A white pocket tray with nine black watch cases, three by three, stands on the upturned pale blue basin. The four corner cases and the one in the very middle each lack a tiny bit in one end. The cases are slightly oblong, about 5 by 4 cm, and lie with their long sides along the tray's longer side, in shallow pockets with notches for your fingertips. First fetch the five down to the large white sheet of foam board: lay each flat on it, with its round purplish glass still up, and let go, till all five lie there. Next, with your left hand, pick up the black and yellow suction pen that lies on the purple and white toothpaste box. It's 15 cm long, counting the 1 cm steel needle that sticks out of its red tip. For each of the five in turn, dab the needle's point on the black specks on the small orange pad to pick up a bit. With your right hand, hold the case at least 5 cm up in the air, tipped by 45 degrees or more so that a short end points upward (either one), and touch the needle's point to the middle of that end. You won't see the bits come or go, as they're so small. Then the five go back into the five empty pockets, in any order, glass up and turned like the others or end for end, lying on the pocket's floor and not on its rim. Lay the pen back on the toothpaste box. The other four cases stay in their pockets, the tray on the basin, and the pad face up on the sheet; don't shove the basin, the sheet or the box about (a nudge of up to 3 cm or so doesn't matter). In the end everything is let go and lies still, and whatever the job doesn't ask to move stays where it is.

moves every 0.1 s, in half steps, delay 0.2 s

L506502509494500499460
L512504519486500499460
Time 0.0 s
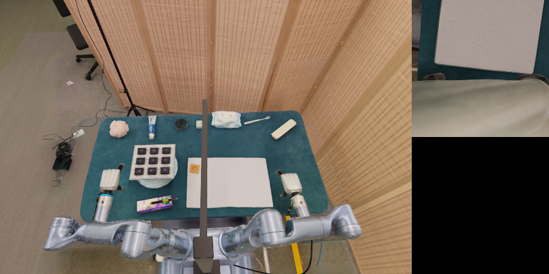C558 R592784357461589522487470595103e613698290 L392772362526586544500454589097e380695286

L520514531480500498479
L523526536474500497495
L530534541470500496500
L531534545470498496500
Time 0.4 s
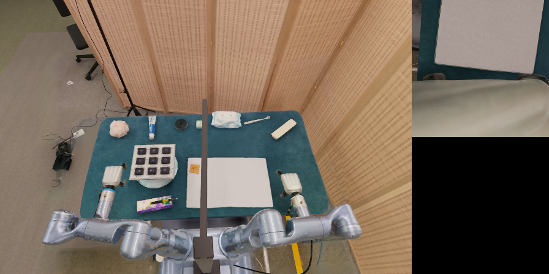C558 R592784357461589522487470595103e613698290 L395775366527591532499467595052e381691291

L521518527482500496500
L518516522484500497500
L517524526480498498500
L522522529482500498500
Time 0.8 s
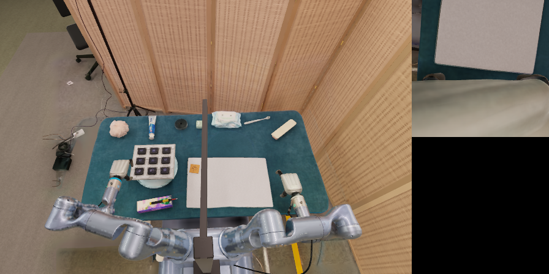C558 R592784357461589522487470595103e613698290 L398781373529594517497483599052e384686300

L512512519490500500500
L506512511492500498500
L506514511492500498500
L506514511494500499500
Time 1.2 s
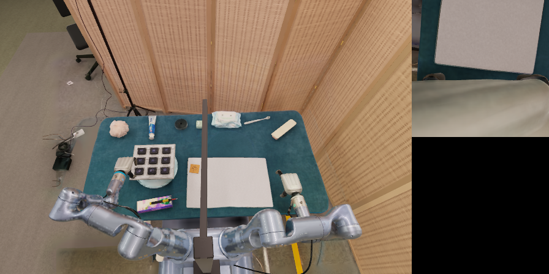C558 R592784357461589522487470595103e613698290 L402784377530595508497493600052e386685305

L508514510494502499500
L507514508
L507512508496500499500
L507512508494500499500
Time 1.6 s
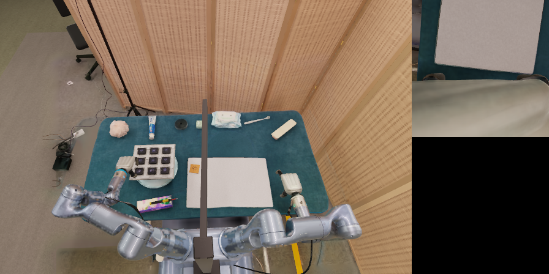C558 R592784357461589522487470595103e613698290 L402787379531595504497497600052e387685308

L505510507
L503506503
hold
hold
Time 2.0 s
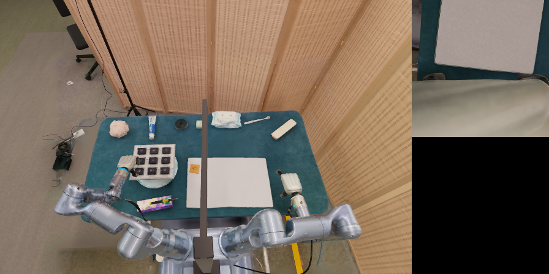C558 R592784357461589522487470595103e613698290 L403789380531595502497499600052e388686309

hold
L502516500
L502530500500498502500
L502530498
L502520500
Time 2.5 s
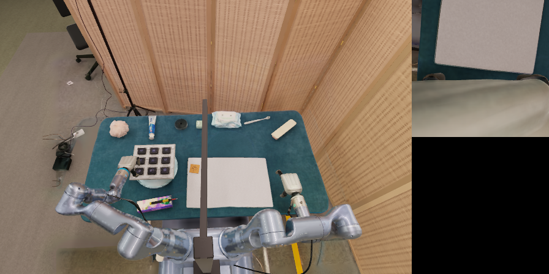C558 R592784357461589522487470595103e613698290 L403792380531595501497500600052e388688310

L498510502
L498506500
L498504500500500500473
L498504500498500500473
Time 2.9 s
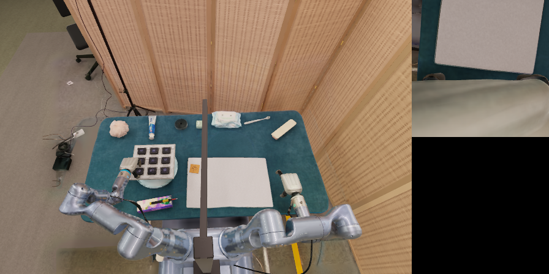C558 R592784357461589522487470595103e613698290 L404794380531595502496499600052e388691311

L498502498498500500488
L498502498500500500488
L498502498500500500488
L500488498
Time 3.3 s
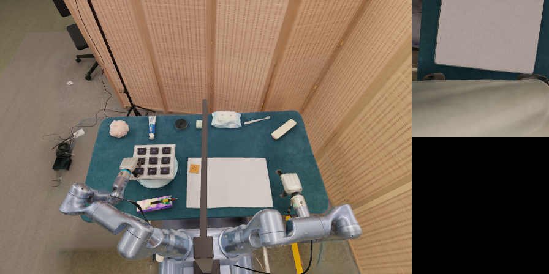C558 R592784357461589522487470595103e613698290 L404795380531595501496500600040e388691311

L500474498
L518462500
L533458499500498500490
L553468499
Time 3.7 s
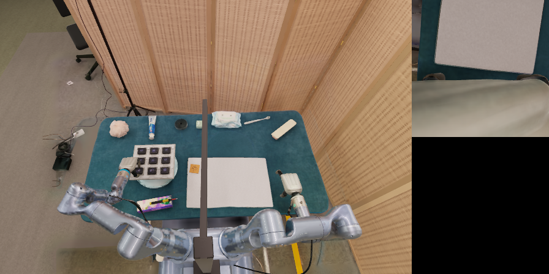C558 R592784357461589522487470595103e613698290 L404791379530595501496500600040e389688311

L562480497502496498490
L571492495500496498490
L571498493500496498490
L573498495500496498490
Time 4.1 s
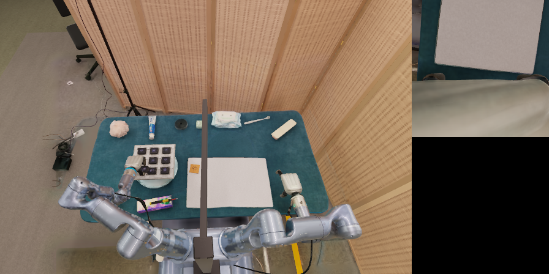C558 R592784357461589522487470595103e613698290 L416786378530595502494500600040e392686316

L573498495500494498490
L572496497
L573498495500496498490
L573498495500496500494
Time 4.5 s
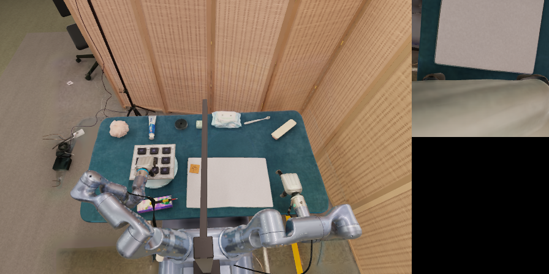C558 R592784357461589522487470595103e613698290 L430786377531595503491500600031e398691324

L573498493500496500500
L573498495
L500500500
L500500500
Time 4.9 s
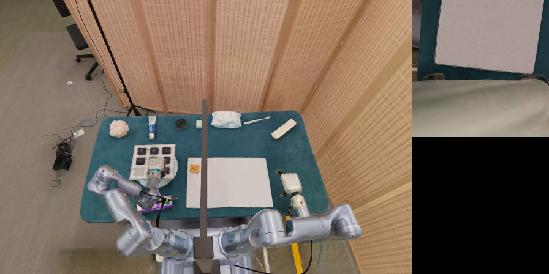C558 R592784357461589522487470595103e613698290 L445787376530595503488500599021e405696330

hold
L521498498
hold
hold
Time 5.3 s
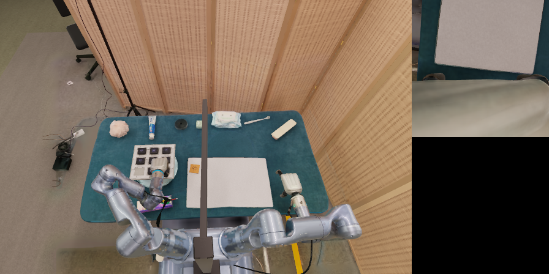C558 R592784357461589522487470595103e613698290 L445787376531595503488500599021e406698331

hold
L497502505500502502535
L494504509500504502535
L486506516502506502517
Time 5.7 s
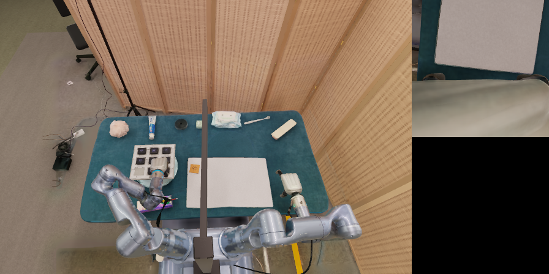C558 R592784357461589522487470595103e613698290 L445787376530595503489501599035e406698331

L485506515501506504505
L485506513
L489506512500504502500
L489506512502506502500
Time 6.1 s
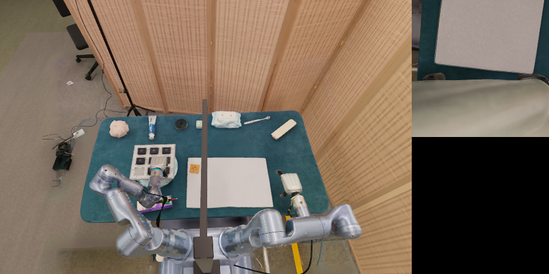C558 R592784357461589522487470595103e613698290 L443788379529596502492500600050e405696331

L488504508
L489504506
L490504508500502502500
L492502507
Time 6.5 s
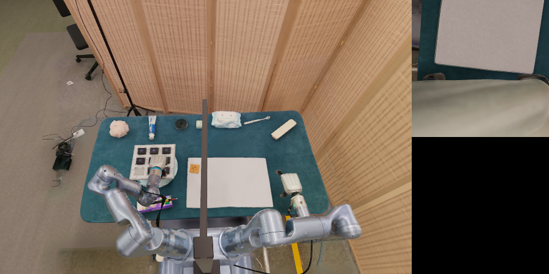C558 R592784357461589522487470595103e613698290 L442789380528596502495500600050e405696330

L495500505
L498500502
L496498501
L498498502
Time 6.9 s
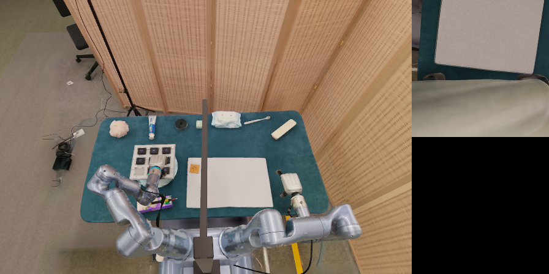C558 R592784357461589522487470595103e613698290 L441789381527596501496500600050e404695330

hold
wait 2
L498506500
L498512500
L498512500
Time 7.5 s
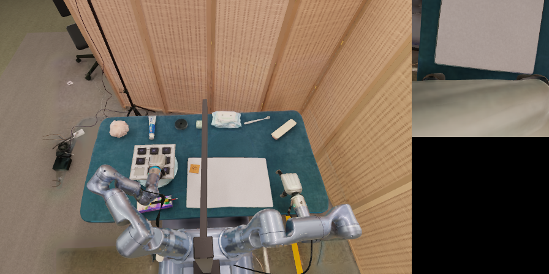C558 R592784357461589522487470595103e613698290 L441789381527596501496500600050e404696330

L498512498
L500514498
L498512498
L498512500
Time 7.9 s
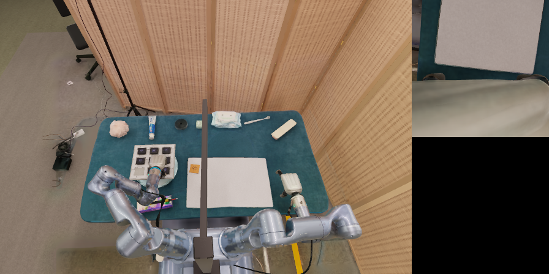C558 R592784357461589522487470595103e613698290 L441792381527596501496500600050e405697330

L498514500
L500512498
L500508498
L500506500
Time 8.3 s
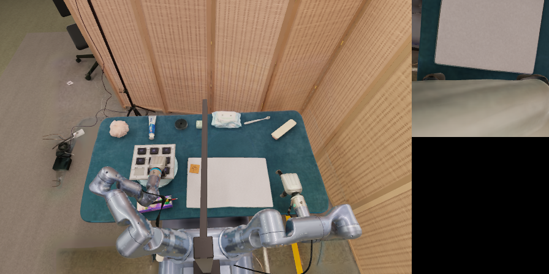C558 R592784357461589522487470595103e613698290 L440794381527596501496500600050e405699330

L498506500
L498504500
L498504498
L498504498
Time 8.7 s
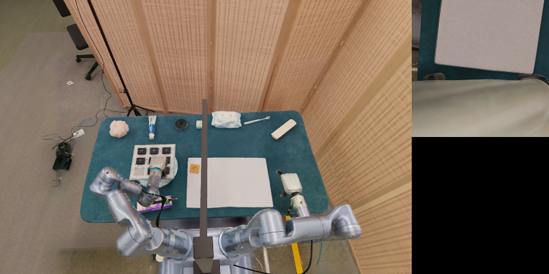C558 R592784357461589522487470595103e613698290 L440794381527596502496499600050e405700330

L498504498
L498504498
L500500500
hold
hold
L500498498
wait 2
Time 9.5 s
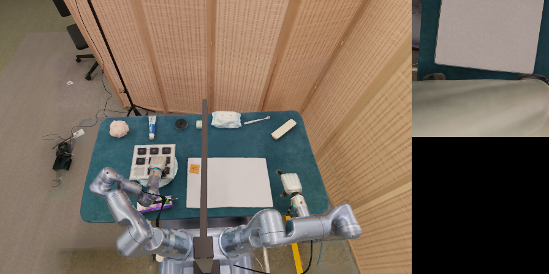C558 R592784357461589522487470595103e613698290 L440794381527596501496500600050e405700330

hold
hold
L500498498500500500493
L500500498502500500493
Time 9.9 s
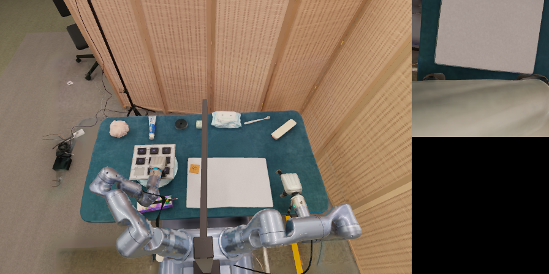C558 R592784357461589522487470595103e613698290 L440794381527596501496500600050e405700330

L500500500502500500487
L500502500500500500490
L500502500500500500483
L500500500500500500486
